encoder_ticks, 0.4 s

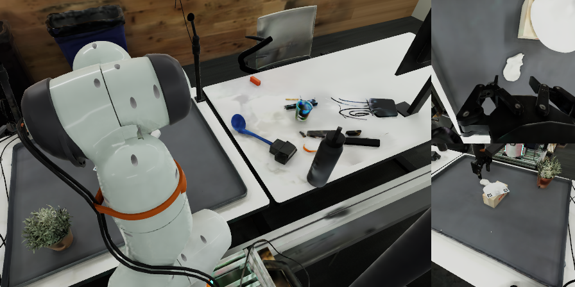R joints 17 7 -17 -142 0 148 94, 467 -6 69, -4 -2 -100, 100 -9 -4, 76. Camera -210 -4 880, 62 -26 -74, -39 -92 -1
2239,2122,1860,428,2048,3727,3122,76

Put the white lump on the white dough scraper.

2233,2112,1857,407,2071,3762,3132,76
